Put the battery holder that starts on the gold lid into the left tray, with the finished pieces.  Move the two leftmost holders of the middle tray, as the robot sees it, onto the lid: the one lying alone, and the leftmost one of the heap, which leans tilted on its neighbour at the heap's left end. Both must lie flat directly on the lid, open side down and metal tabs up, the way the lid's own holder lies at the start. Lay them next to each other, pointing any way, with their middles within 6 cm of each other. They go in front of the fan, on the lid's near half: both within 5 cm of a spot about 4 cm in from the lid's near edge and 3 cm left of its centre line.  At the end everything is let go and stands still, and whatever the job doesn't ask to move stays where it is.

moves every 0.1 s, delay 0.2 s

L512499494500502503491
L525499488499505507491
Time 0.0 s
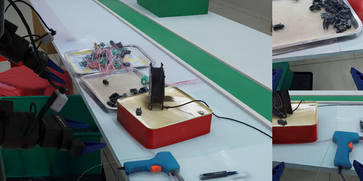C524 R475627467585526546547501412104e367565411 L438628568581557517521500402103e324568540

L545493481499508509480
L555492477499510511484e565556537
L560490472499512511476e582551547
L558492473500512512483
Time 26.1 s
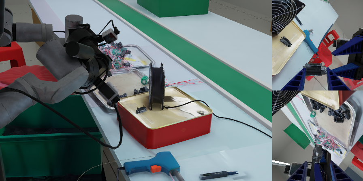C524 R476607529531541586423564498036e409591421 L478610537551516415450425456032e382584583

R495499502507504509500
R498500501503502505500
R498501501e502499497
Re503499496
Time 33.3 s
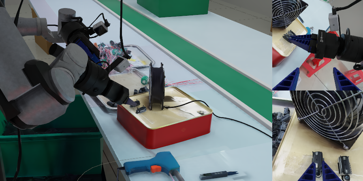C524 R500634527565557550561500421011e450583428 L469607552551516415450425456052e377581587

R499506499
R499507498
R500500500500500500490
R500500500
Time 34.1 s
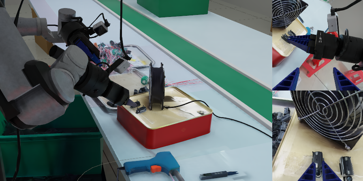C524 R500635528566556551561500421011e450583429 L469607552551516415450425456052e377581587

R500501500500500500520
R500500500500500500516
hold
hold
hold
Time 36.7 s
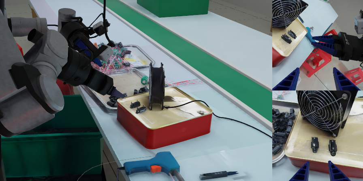C524 R489621517565556551561500421030e447582418 L469607552551516415450425456052e377581587

hold
hold
hold
hold
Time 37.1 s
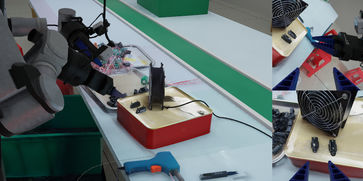C524 R489621517565556551561500421030e446582418 L469607552551516415450425456052e377581587

hold
hold
hold
hold
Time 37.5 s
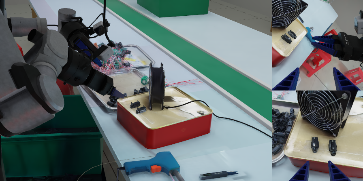C524 R489621517565556551561500421030e446582418 L469607552551516415450425456052e377581587

hold
hold
hold
hold
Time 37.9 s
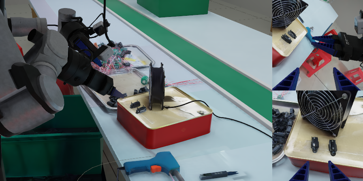C524 R489621517565556551561500421030e446582418 L469607552551516415450425456052e377581587

done
